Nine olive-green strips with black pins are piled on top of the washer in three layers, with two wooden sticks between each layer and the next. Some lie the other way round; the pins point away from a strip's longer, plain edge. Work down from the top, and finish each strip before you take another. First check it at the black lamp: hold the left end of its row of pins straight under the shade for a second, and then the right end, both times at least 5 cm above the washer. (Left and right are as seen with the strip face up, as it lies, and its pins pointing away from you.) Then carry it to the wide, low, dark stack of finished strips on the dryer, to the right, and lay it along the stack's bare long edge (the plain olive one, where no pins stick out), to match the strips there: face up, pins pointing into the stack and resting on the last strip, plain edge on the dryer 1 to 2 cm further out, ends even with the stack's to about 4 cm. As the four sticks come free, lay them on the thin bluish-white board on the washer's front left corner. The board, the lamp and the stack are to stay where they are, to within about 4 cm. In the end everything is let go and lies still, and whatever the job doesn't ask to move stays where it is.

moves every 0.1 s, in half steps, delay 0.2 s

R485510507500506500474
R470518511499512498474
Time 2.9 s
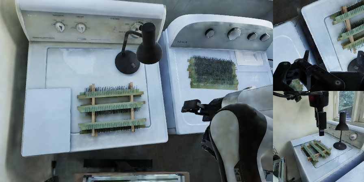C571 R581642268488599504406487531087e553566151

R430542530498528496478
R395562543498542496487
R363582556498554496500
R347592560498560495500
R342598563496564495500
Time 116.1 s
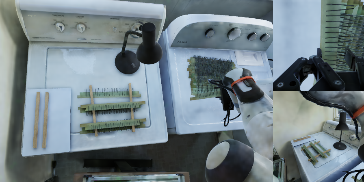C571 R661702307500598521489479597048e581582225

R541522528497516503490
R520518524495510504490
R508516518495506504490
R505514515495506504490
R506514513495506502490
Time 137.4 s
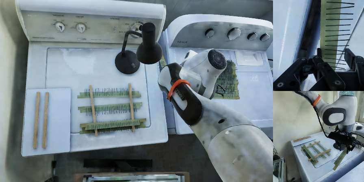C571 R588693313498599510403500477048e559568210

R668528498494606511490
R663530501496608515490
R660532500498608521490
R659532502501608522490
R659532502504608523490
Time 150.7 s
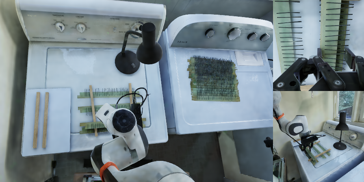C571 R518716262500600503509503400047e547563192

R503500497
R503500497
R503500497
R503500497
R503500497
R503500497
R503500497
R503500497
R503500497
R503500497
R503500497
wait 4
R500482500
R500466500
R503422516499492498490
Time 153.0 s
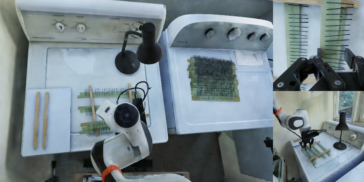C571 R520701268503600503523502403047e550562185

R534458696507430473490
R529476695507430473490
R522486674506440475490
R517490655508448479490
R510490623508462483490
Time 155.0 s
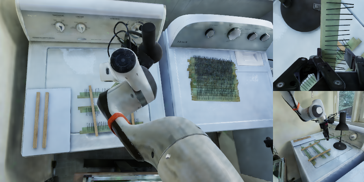C571 R529689315517596520576500435047e547566205

R503498497
R503498497
R500498496
R500498496
R500498496
R500498496
R500498496
R500498496
R500498496
R500498496
R500498496
R504496480502508499490
R507494468501516497490
R517490431504538494490
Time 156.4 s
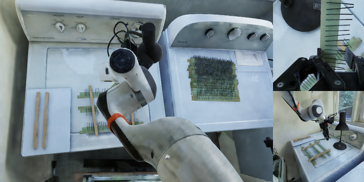C571 R529689314518596521575500434047e547565203

R527484400505554491490
R546480378502576495490
R563476368500590500490
R585480391497598512490
R596486417494604525490
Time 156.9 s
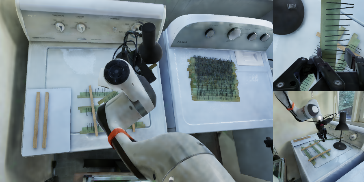C571 R534688299527595514547500412047e549563196

R603496462495606537490
R607504498498606545490
R597510539504604547490
R588514572509604544490
R569516605512596536490
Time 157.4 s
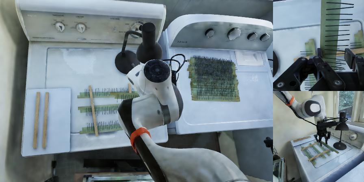C571 R554687290511599499482501402047e554562189

R556522624513590529490
R540526622510576522490
R531528616509566516490
R521524594505548511490
R515520577503536507490
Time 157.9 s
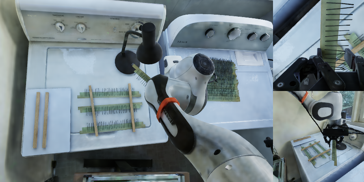C571 R565688306494600507433501426047e556564197

R510514555502522505490
R507510541502514504490
R507508530502508504490
R504506524
R504506523
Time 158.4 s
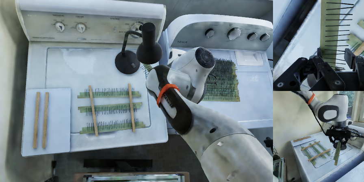C571 R567689312493599509423501437047e556566204

R504508523
R505508520
R504508514
R501506508
R497502503
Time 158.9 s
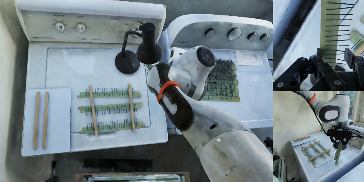C571 R568690315492599510421500439047e556566206

hold
R497496499
R499496498
R501496497
R500498496
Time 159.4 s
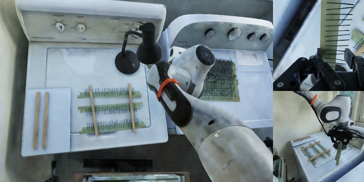C571 R567690316492599510421500438047e555567207

R500498496
R498498496
R498498496
R498498496
R498498496
R498498496
R498498496
R498498496
R498498496
R500498496
R500500496
R500500496
R500500496
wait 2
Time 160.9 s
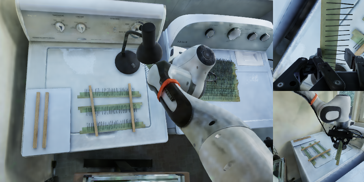C571 R567690316492599510422500438047e556567207

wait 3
R517504499500510500490
R535506495497520499490
R577512491497548499490
R614518490497572497490
R646526489495592498490
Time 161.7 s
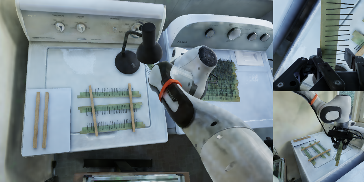C571 R571690314492599510417499444047e557567207

R664532489494602496490
R672538492493606499490
R675540498491608500490
R675538504493610503490
R675538508493610508490
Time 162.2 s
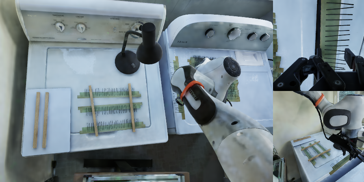C571 R600694308496599510400496503047e561568210

R675540508494610511490
R677540508495610513490
R677540508498610514490
R677540508499610513490
R672540507501606513490
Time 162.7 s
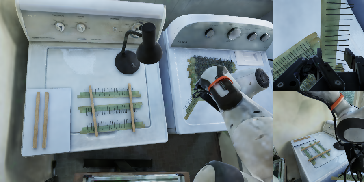C571 R629698305496599512422489562047e568573218

R666540508503602512490
R645538509502588510490
R626536511503576507490
R593530515501558506490
R567524518500542504490
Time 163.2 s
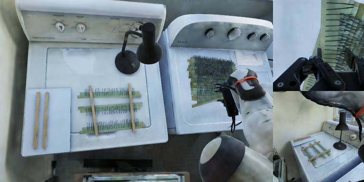C571 R659702302497598520476480595047e577581226

R541520519499526503490
R524516520496514502490
R515512518496508502490
R511512515496506500490
R510512513496504500490
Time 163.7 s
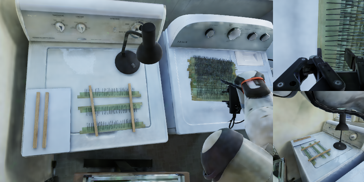C571 R669704302499597522497478597047e581586230

R509512511
R509512509
R507508506
R503504503
hold
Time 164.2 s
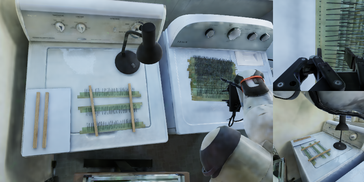C571 R670706304500598521499479598047e582587231

hold
R498496496
R498498496
R498498496
R497498497
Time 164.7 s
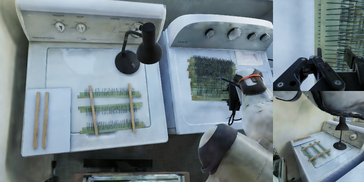C571 R670706304500598521499479598047e582588232

R497498497
R497498497
R497498497
R497498497
R496506491
R498512486
R497528479
R497540475
R502548479
R505550487
R509548496505498498490
R510542502505498498490
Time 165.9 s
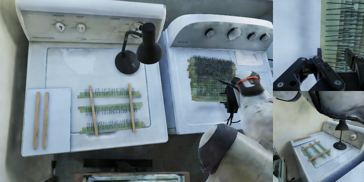C571 R669711300499598518500482598047e582589233

R511534504507498497490
R510526507507496497490
R510518508507496497490
R510512508507498497490
R512510508507498497490
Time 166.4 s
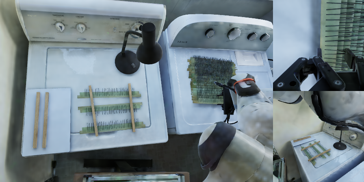C571 R668716299498598517500482598047e583591234

R512508508507498497490
R510510508507498497490
R510508507505498498490
R506508504
R503504503
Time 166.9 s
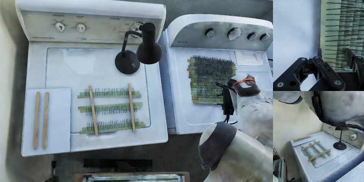C571 R669717300499598520499480598047e584591234

hold
hold
hold
hold
R501498502500500500514
R501498502500500500514
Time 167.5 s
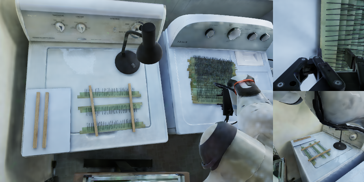C571 R670717300499598521498479598047e584592234

R500498500500500500514
R500498500500500500508
hold
hold
hold
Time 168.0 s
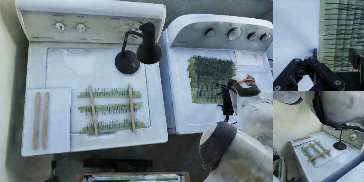C571 R670717301500598521498479598062e584591233

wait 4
R499480498
R499462498
R478420495498492501500
R452384487496486502500
R395384471492466501474
R343400455489452500474
R301436439489440500478
R282464430489432500488
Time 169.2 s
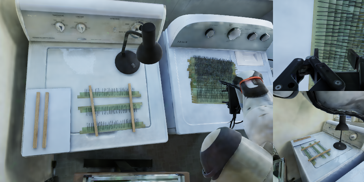C571 R664701302499598520485480597048e579583227

R278482423488428499500
R285490422491428495500
R288492425493428494500
R291492428495428494500
R294492429497426493500
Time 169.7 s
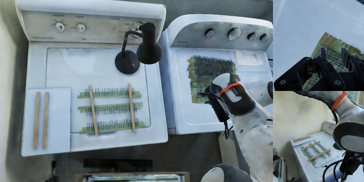C571 R626698294493599510445487583035e567570211

R298490432499426492500
R300490433500426491500
R305490433500426491500
R307490434502426490500
R310492435502428490500
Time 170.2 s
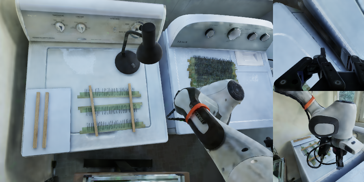C571 R589698286494600503414493550035e561563194

R321492439502430490500
R330494441504432489500
R358494448505442491500
R383496454505450491500
R420496464504462494500
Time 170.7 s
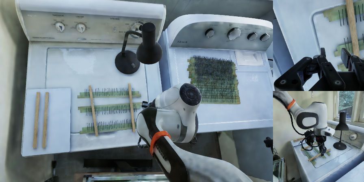C571 R553697278497600501400497509035e557561183

R446498472504470494500
R474498481503482497500
R491500484503488497500
R501500487503492497500
R503500488503494497500
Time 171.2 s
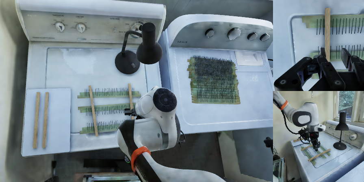C571 R542697274499600501400499493035e556561179

R503498488503496497500
R501498488
R501498488
R499498492
R498498496
